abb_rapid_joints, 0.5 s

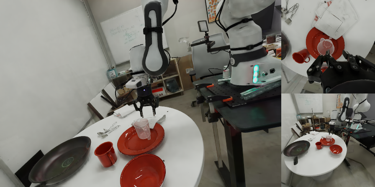R joints 6 28 1 -140 16 176 -107, 502 47 130, 14 5 -99, -98 -14 -14, 55. Camera 381 672 455, 18 -94 -30, -95 -9 -31
MoveAbsJ [6.4,27.6,0.6,-140.1,15.8,176.0,-106.9], vmax, fine, tool0;
g_MoveTo 54.8;

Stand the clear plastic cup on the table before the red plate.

MoveAbsJ [5.6,28.1,1.0,-139.3,15.1,176.3,-107.3], vmax, fine, tool0;
g_MoveTo 55.6;
